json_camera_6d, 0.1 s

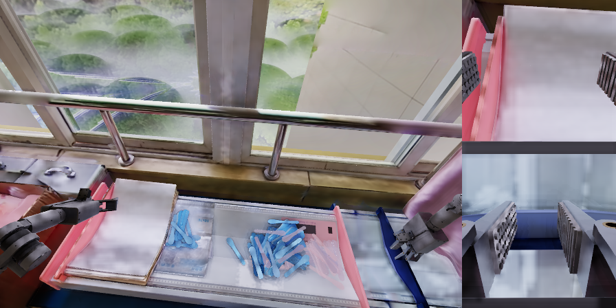R 624 367 824, -4 72 69, 9 -68 73, 31. L -437 158 756, 0 0 100, 100 5 0, 81. Base. Camera 808, 3 -72 -69
{"right": {"position": [0.624, 0.367, 0.824], "rotation": [-0.995, -0.090, 0.036, 0.088, -0.683, 0.725], "gripper": 0.031}, "left": {"position": [-0.437, 0.158, 0.756], "rotation": [0.052, -0.999, 0.004, 0.999, 0.052, -0.005], "gripper": 0.081}, "base": [0.000, 0.000, 0.000]}

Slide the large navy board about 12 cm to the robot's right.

{"right": {"position": [0.628, 0.368, 0.824], "rotation": [-0.995, -0.089, 0.037, 0.088, -0.683, 0.725], "gripper": 0.032}, "left": {"position": [-0.437, 0.157, 0.756], "rotation": [0.052, -0.999, 0.004, 0.999, 0.052, -0.005], "gripper": 0.081}, "base": [0.000, 0.000, 0.000]}
